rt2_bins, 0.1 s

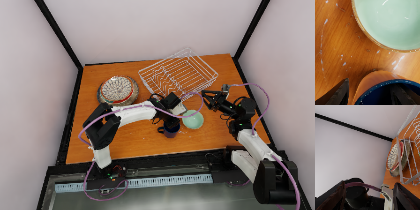R 263 -187 246, 63 78 5, 25 -13 -96, 53. L 223 -52 71, 14 -39 -91, -90 -43 4, 44. Camera -161 36 883, 52 -1 -86, -6 -100 -3

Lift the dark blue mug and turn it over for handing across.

0 128 128 128 128 128 128 103 128 127 130 127 127 128 129
